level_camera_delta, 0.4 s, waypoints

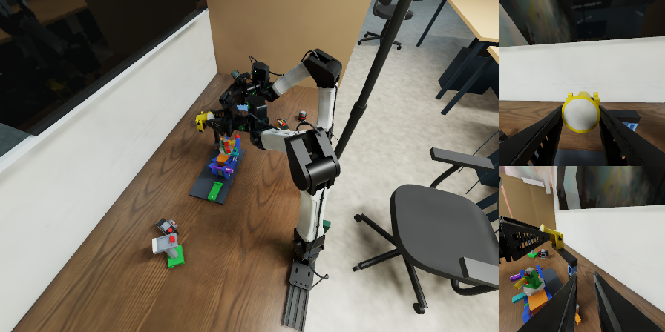R -102 532 775, -84 0 -54, -54 -9 84, 23. L -139 508 617, -97 4 25, 25 6 97, 46. Camera 782, 0 79 62, 100 0 0

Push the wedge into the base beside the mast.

R500500500500500500501 L501524502501503491497
